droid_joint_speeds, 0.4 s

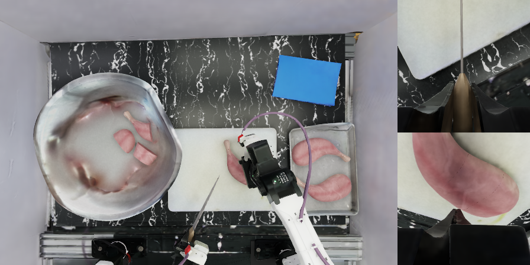R joints 20 107 81 -63 -9 4, 289 -168 74, -3 15 -99, 29 -94 -15, 0. L joints -87 77 49 -37 -43 -48, 105 31 107, 69 -30 -66, -44 -90 -5, 20. Camera 455 0 852, -2 1 -100, 0 -100 -1

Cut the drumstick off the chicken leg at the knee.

[-0.09, -0.09, -0.13, 0.12, -0.05, 0.40, 1.00, 0.28, 0.45, 0.43, 0.13, 0.10, 0.19, 1.00]
